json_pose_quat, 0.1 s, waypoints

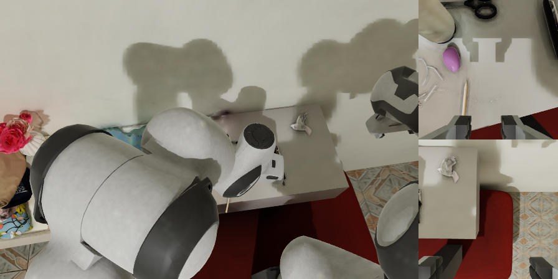R 331 -489 254, -1 0 -100, 1 -100 0, 78. L 315 -106 80, 0 0 -100, -27 -96 0, 27. Camera 27 43 947, 45 -6 -89, -14 -99 0
{"right": {"position": [0.331, -0.489, 0.254], "rotation": [0.000, 1.000, 0.003, -0.004], "gripper": 0.078}, "left": {"position": [0.315, -0.106, 0.080], "rotation": [0.002, -0.991, 0.135, 0.001], "gripper": 0.027}}

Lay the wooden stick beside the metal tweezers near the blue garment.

{"right": {"rotation": [0.000, 1.000, 0.001, 0.001]}, "left": {"position": [0.300, -0.073, 0.083], "rotation": [0.002, -0.987, 0.162, 0.000], "gripper": 0.029}}
